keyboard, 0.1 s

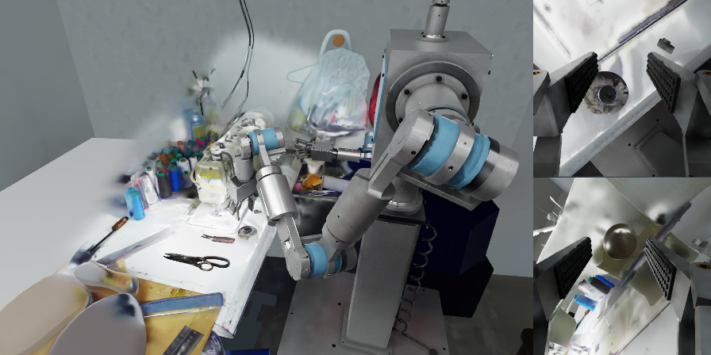R 49 630 1283, -96 1 28, 16 84 52, 55. L -78 688 920, -6 89 44, 78 -24 59, 49. Camera 754, 0 52 86, 100 1 0

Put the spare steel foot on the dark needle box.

R> x1 L> d8 f6 w20 i3 e5 j4 x1
